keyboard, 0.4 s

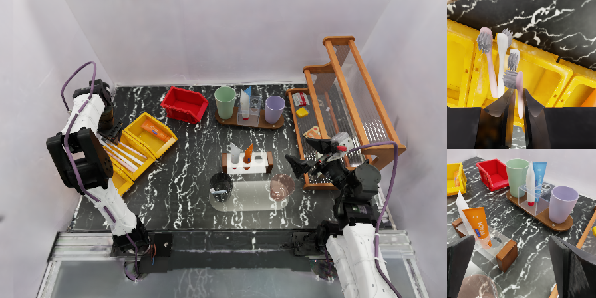R 224 622 369, -60 -5 80, 80 1 60, 90. L -434 742 487, -38 92 4, 30 8 95, 5. Camera 849, -2 86 51, 100 2 0

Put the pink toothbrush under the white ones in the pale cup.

L> d10 r49 s5 x5
